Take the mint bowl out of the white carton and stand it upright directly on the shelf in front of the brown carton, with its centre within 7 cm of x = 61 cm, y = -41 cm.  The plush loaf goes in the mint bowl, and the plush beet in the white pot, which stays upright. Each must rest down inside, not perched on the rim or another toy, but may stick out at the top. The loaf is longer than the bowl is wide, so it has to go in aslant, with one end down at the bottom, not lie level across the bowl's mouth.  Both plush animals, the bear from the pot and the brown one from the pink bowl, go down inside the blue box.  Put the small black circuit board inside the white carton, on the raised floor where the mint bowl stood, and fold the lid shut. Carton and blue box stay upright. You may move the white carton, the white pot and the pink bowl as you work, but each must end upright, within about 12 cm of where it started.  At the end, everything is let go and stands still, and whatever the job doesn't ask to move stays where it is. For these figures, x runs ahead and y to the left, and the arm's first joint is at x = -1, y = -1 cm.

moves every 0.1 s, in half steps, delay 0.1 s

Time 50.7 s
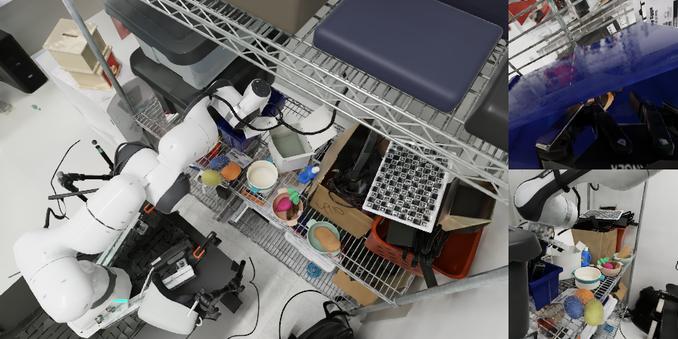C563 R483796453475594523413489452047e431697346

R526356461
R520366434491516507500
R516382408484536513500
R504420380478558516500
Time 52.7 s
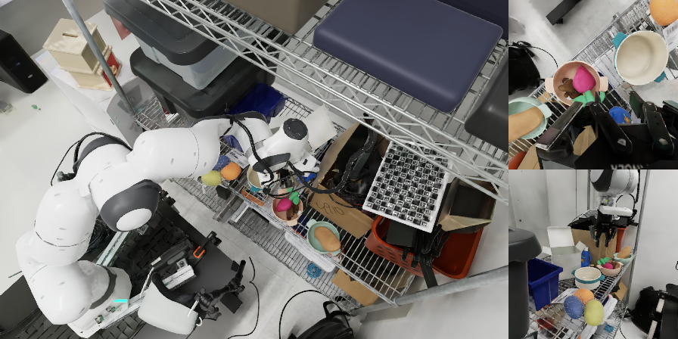C563 R523772375494600504482495598047e429656323

R594546481493568493500
R578540496495554495500
R565536504497544494500
R547528519497528496500
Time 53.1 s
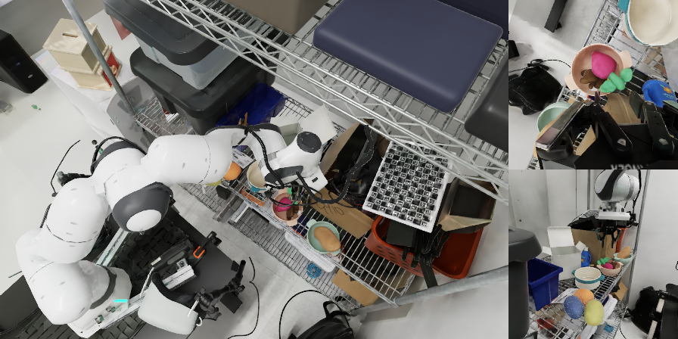C563 R535777365499600500519500598047e434662325

R535522527500518498500
R522518535500508500500
R514514536
R510514537
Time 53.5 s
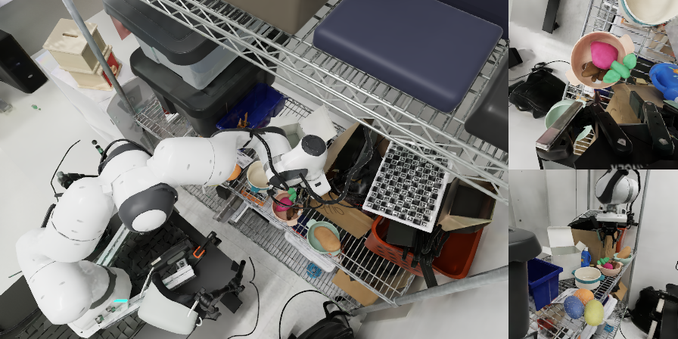C563 R539779364501600499530501595047e435665325

R506512536
R505512534
R503514534
R505510532
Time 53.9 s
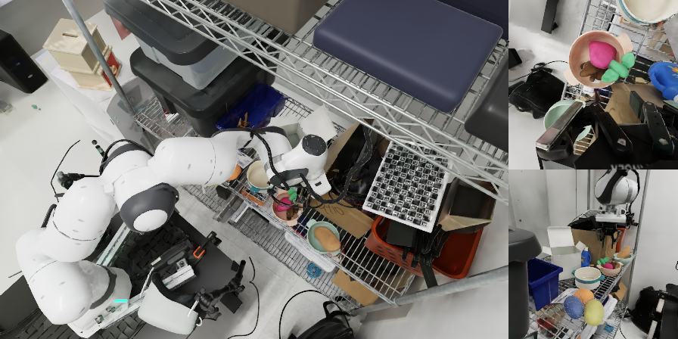C563 R539779364500600499531501595047e436666326

R508502527
R511492519
R509486509
R506486501
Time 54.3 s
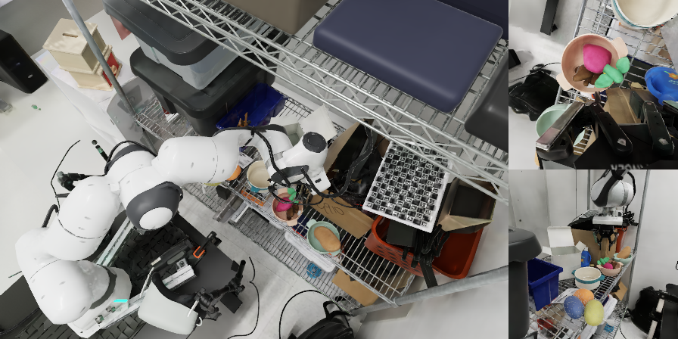C563 R539782368499600499530501596047e437670328

R502490498
R497496496
R495500497
R496500499
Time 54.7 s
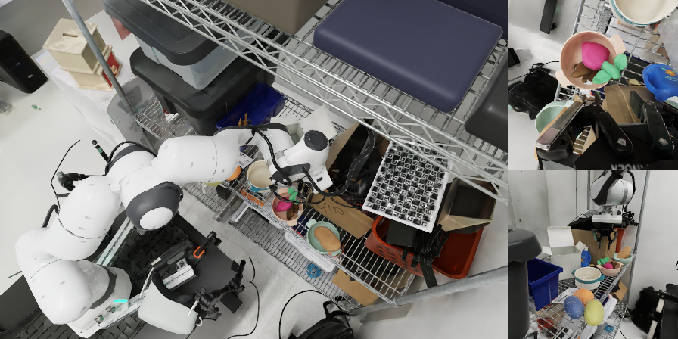C563 R541780368500600499530501595047e437670328

R496500499
R496500499
R496500499
R496500499
R496500499
R496500499
R496498499
R498498500
R498496500
R498496500
R496520503502498500529
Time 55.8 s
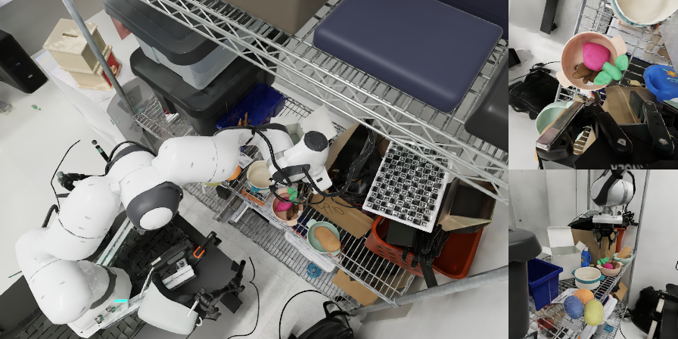C563 R540781368499600499529501596047e437670328

R495544505502498500529
R495564507502496498526
R499578508501496496516
R507578509501498496506
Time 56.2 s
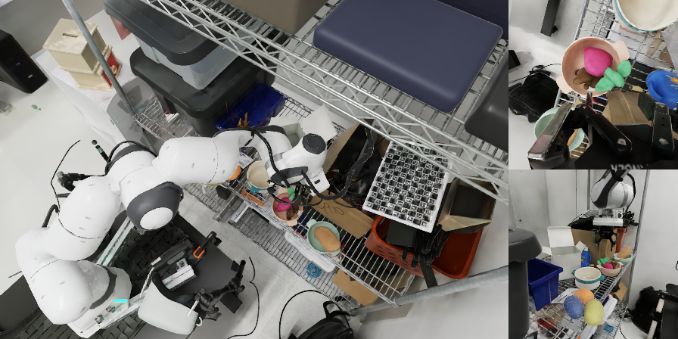C563 R538785368498600499528501596072e437670328

R513572508
R519562507
R523556506
R519550505501500494500
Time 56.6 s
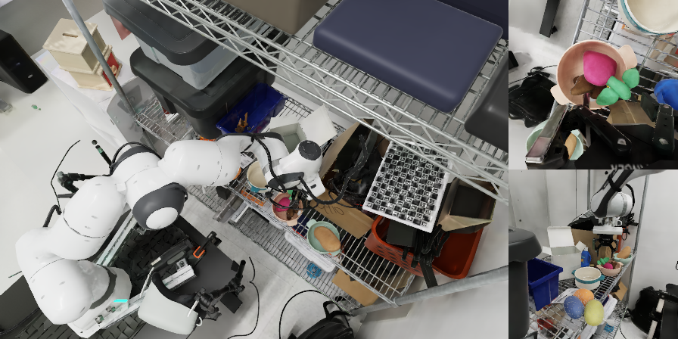C563 R536793368497600499528501596075e438674329

R515544504501498494500
R515534506
R515524506
R515518506
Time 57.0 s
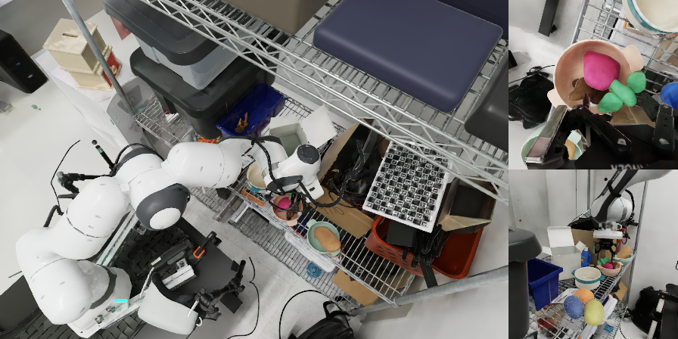C563 R536798368498600499527502596075e439676329

R515514506
R515514506
R513514504
R511512504
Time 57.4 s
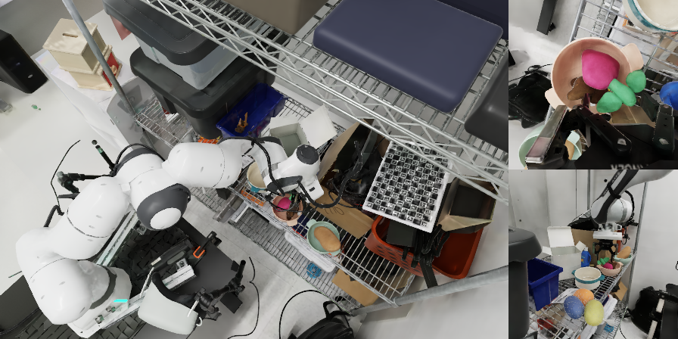C563 R536799368499600499527501596075e439677329

R509506503
R507502505
R507498503
R505498503
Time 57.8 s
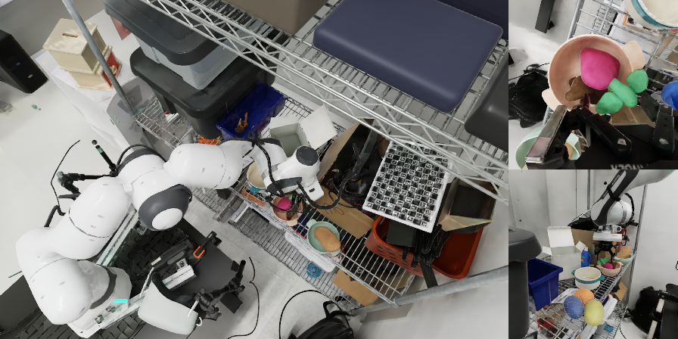C563 R537800368500600500527500596075e440678330

hold
hold
hold
hold
